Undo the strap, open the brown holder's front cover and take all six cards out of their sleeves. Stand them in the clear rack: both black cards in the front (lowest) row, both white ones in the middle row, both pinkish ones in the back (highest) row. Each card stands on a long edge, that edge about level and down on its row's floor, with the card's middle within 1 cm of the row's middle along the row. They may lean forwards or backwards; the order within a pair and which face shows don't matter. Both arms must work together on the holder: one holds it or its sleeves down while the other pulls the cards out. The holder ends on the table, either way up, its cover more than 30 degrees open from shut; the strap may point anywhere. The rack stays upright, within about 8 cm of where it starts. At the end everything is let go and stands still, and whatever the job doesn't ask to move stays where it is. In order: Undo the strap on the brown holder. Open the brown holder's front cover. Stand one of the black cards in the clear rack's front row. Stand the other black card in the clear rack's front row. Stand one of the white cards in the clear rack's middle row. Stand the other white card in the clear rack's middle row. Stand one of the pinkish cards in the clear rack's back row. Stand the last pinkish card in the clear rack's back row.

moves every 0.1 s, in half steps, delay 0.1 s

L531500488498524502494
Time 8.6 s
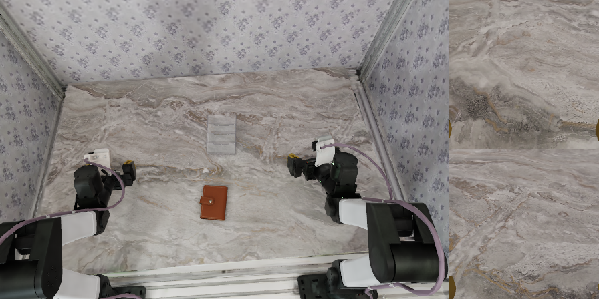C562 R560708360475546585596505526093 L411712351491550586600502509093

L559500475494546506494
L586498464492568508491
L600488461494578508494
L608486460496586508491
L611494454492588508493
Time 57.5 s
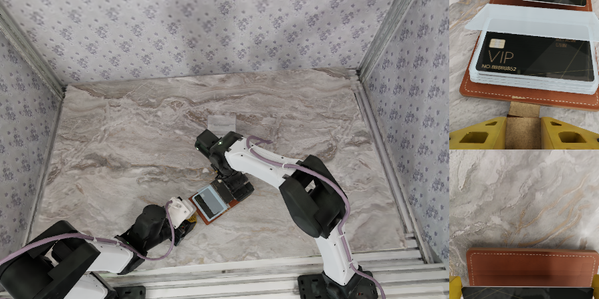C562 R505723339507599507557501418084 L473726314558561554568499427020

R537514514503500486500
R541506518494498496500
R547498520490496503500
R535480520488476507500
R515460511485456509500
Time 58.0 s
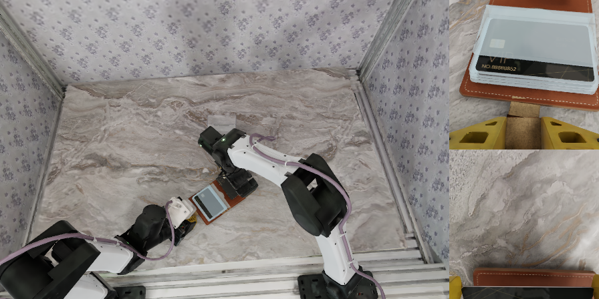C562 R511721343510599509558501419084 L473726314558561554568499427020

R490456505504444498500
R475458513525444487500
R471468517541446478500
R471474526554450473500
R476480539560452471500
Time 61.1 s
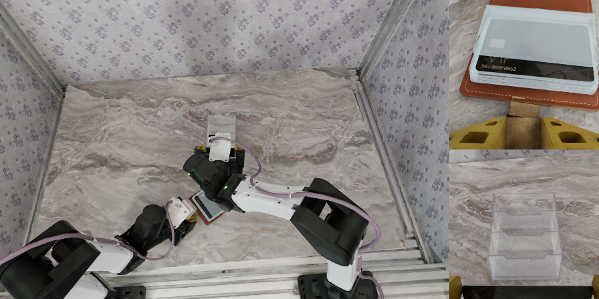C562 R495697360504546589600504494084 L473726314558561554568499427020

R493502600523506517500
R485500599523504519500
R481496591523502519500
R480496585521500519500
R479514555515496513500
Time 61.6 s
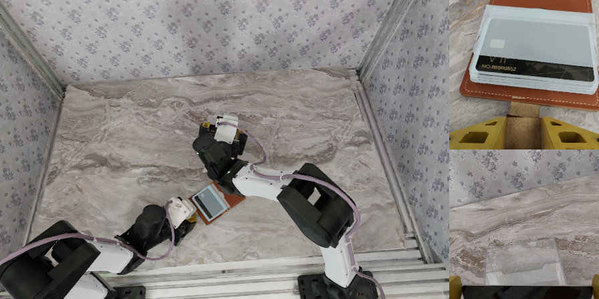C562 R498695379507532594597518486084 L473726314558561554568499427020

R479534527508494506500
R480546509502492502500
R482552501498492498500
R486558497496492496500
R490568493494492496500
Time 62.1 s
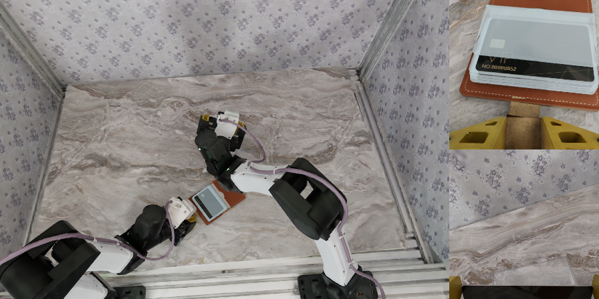C562 R497695382507527596596524487084 L473726314558561554568499427020

R494566494494492494500
R492558496494492494500
R496550498494492494500
R500546498494494494500
R504552496493492490500
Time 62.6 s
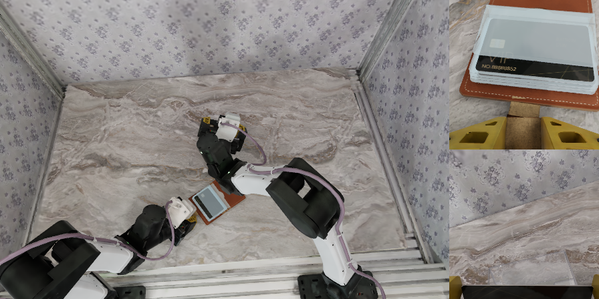C562 R497698381506526596596524487084 L473726314558561554568499427020

R502552496493492488500
R494554494493490484500
R486556495493488480500
R484562495493488476500
R484572495491488474500
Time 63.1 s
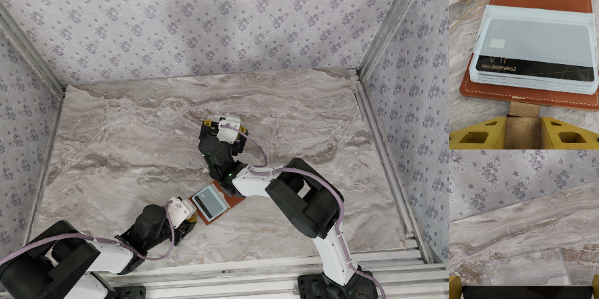C562 R498700381506526596597520488084 L473726314558561554568499427020

R484574495491488472500
R480570493491488472500
R478568493493488474500
R476566493493488474500
R478554495495490480500
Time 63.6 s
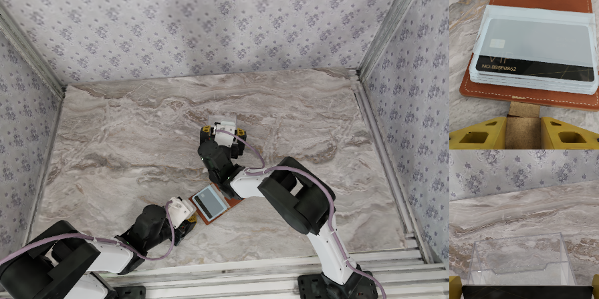C562 R497707380507528596599507491084 L473726314558561554568499427020

R482540497497492486500
R484530499498494492500
R484526499498494494500
R484528497496494494500
R486530497496494494500
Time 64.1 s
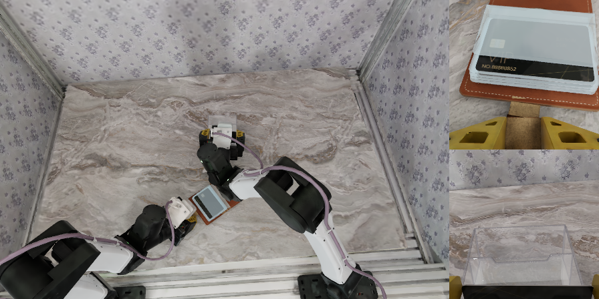C562 R497709380506528596600501493084 L473726314558561554568499427020

R486526499496496496500
R488516499
R490504501
R496502500
R498504500
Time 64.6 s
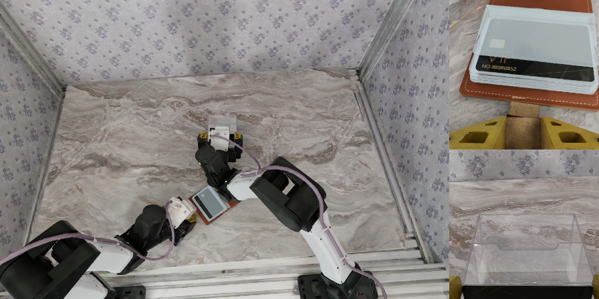C562 R495712380506529596600499494084 L473726314558561554568499427020

hold
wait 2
R498502500500498500514
R500502500500498500509
R500502500500500500507
hold
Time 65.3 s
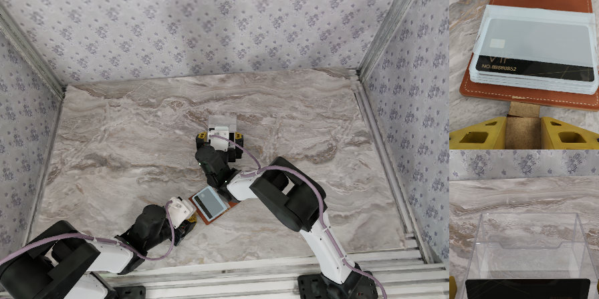C562 R495713380505529595600499495092 L473726314558561554568499427020

hold
hold
R500484492
R501468484
R500456464
R501442444
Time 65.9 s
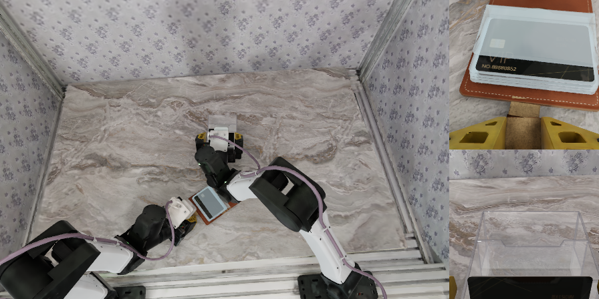C562 R493713379504530595600499496092 L473726314558561554568499427020

R510438416496498498500
R519440401494496496500
R532460394487486489500
R538480394479478483500
R542496394473472479500
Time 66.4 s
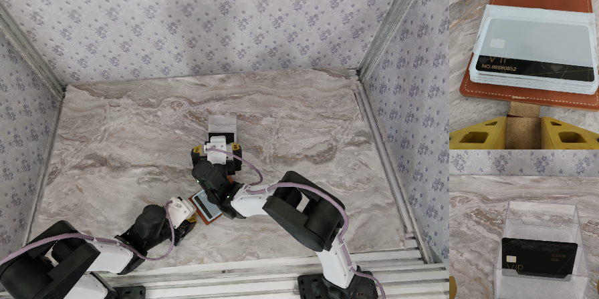C562 R492705362496533594600496505092 L473726314558561554568499427020

R536502392469466476500
R530508387467460474500
R528514383465458472500
R532518382466458470500
R534524380464456468500
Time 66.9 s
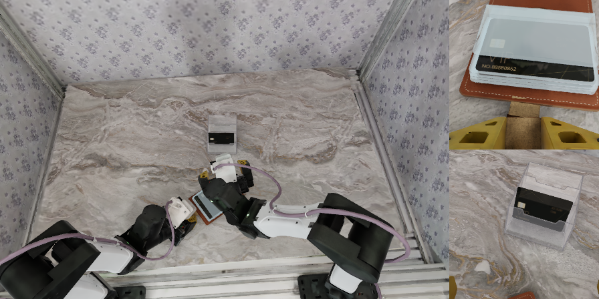C562 R496704343480548585595489529092 L473726314558561554568499427020

R538526378464456468500
R542530378464456466500
R533544400470464470500
R524558423473472473500
R508578460481482477500
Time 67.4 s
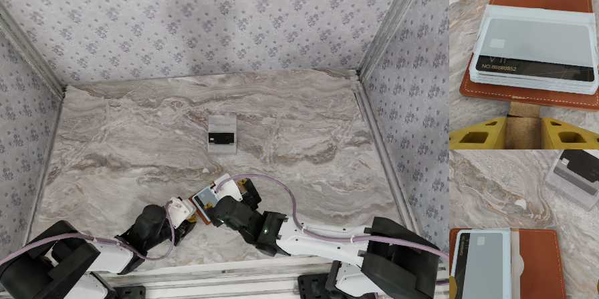C562 R497706322466566567581485556092 L473726314558561554568499427020

R495588486487490481500
R492584500491496487500
R489558509
R489516511502500506500
R493496510504500508500
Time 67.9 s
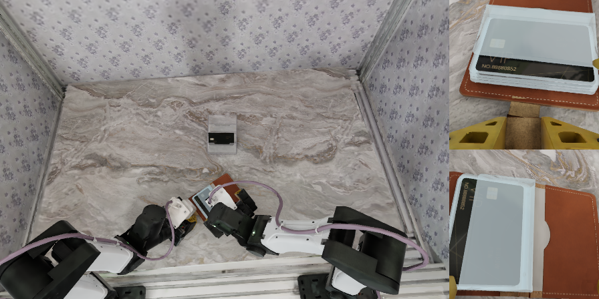C562 R495721320470574561577481561092 L473726314558561554568500427020

R500494506
R504496504
R506498502
R508498502
R510500501
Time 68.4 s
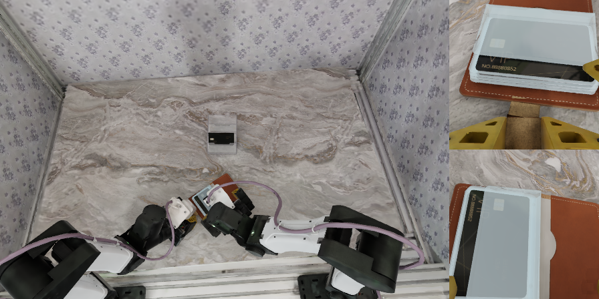C562 R493721321468572561577482561092 L473726314558561554568500427020

R510500501
R510500501
R506496502
R502494502
R500492502
